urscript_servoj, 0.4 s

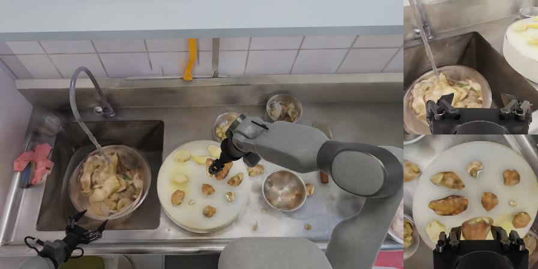R joints 74 79 -120 99 -40 37 10, 450 17 205, 4 29 -96, -75 64 16, 57. L joints 97 -67 -89 -115 -5 28 73, 290 456 135, 74 -30 -60, -39 -92 -2, 89. Camera 54 53 1255, 45 1 -89, 0 -100 -1
servoj([1.2878, 1.3837, -2.0944, 1.7289, -0.6986, 0.6409, 0.1753]) # right
rq_move(92) # right
servoj([1.6990, -1.1734, -1.5542, -2.0084, -0.0833, 0.4932, 1.2688]) # left
rq_move(0) # left

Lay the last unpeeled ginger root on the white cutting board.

servoj([1.0828, 1.4667, -2.0075, 1.6784, -0.4482, 0.5029, -0.1265]) # right
rq_move(209) # right
